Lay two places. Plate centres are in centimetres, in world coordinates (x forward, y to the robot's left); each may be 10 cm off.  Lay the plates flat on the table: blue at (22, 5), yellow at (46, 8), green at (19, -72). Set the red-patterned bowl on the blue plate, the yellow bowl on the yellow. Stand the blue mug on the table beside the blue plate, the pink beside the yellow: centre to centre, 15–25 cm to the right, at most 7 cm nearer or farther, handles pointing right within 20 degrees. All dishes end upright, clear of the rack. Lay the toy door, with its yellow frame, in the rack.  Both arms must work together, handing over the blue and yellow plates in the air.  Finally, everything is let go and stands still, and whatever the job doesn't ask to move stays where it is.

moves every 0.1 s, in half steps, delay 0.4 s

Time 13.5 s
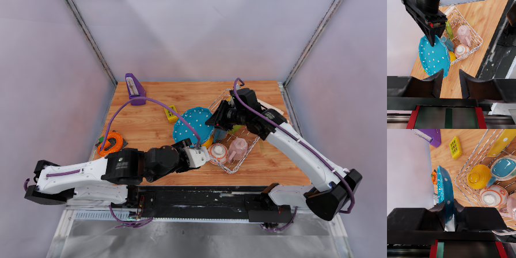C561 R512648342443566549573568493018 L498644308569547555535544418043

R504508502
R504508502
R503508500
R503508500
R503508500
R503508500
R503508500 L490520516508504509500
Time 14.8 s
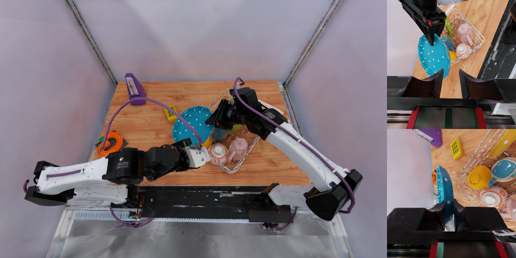C561 R512647342443565550573568494018 L497646310567549555532548418043

R502506499 L510520510504510502500
R500506500 L514516507503508497500
R500506500 L516516507502506496500
R500504500 L518520509502504496500
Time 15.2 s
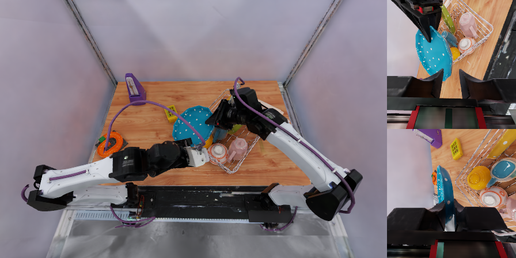C561 R512647342443565550573568494018 L495652314566552555525554420043

R500504500 L519518510
R500504500 L519518510500504497500
R500504500 L515518509
L508516506
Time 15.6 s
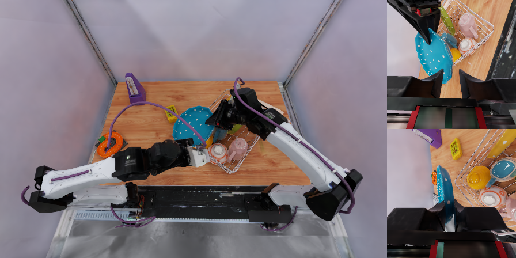C561 R512647342444566550573568494018 L496653315567551554522556420043

L505514503
L504516502
L503516503
L501516502
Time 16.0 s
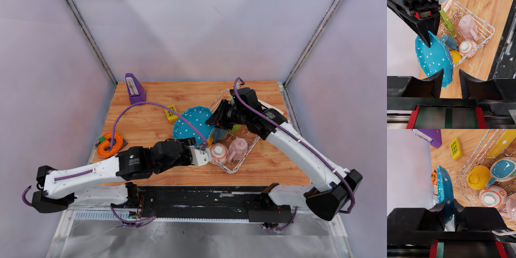C561 R512648342444566550573568494018 L499653316568550554522556420043

L501514502
L501508502
L501502502
hold
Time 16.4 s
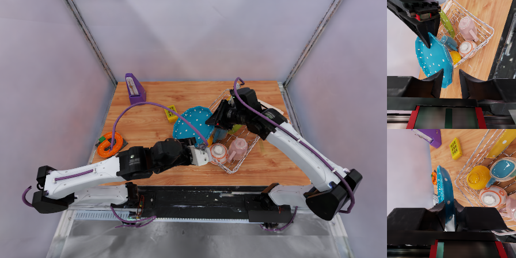C561 R512648342444566550574567494018 L499654317569550553522556420043

hold
hold
hold
L499500498500500500460
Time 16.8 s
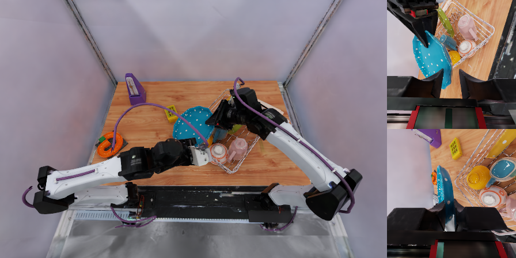C561 R512648342444566550574567494018 L499655317569550553522555420043

L499500498500500500460
L499500498500500500472
L499500498500500500494
L499500498500500500494
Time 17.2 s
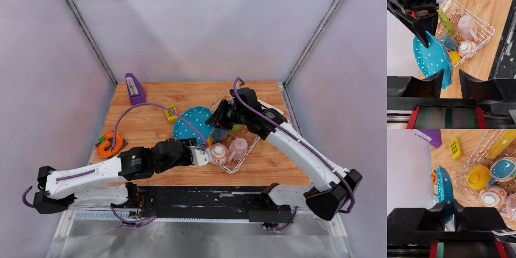C561 R512648342444566550574567494018 L499655317569549553522555420029

L499500498500500500494
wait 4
R500498500501500502538
R500498500501500502538
R503496500500500500534
R512506493496500495500 L505478506505498493496
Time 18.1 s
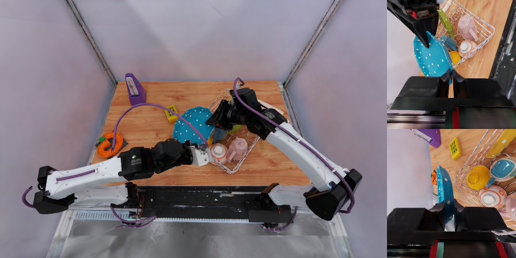C561 R512648342444566550574567493018 L499655317569549553522556420007

R534486488498500494500 L488492510506498492496
R554466481496500493500 L467512514505496493496
R553466480496500493500 L469514513505496493496
R559466480497504487500 L458520511503486497496
